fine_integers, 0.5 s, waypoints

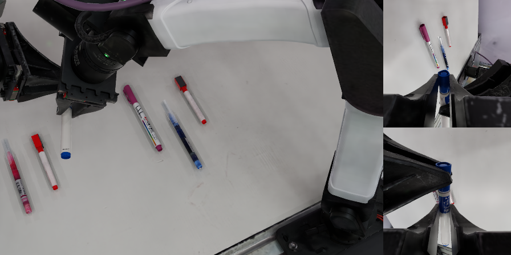R 314 -2 117, 45 35 -82, -29 -81 -50, 14. L 367 -9 115, 5 -89 -45, -18 -45 87, 15. Camera -116 13 703, 46 -23 -86, -45 -89 0
31352,-210,11705,-25710,5567,-5268,1418,36712,-920,11508,20382,-1533,1650,1455

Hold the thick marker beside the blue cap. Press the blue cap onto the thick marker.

30991,-358,11690,-25732,5550,-5097,0,36922,-1197,11311,20380,-1468,1437,0
